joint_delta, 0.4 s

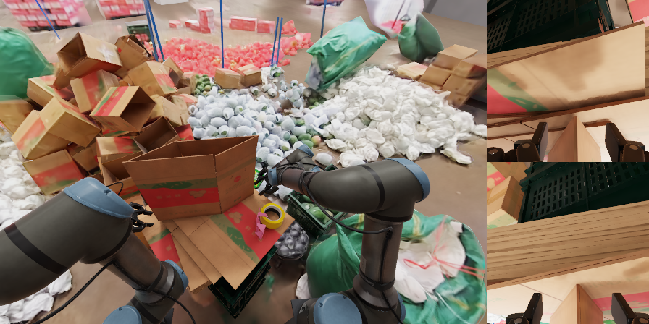R joints -80 -119 -105 -51 139 82, 551 -140 776, -20 71 -67, -96 -27 0, 66. L joints -37 -98 -126 -81 54 -40, 411 365 776, 19 -71 -67, 96 27 -1, 56. Camera -61 -24 1645, 68 -5 -73, -6 -100 1

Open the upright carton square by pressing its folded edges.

R506499491521500514451 L487500495514494488461
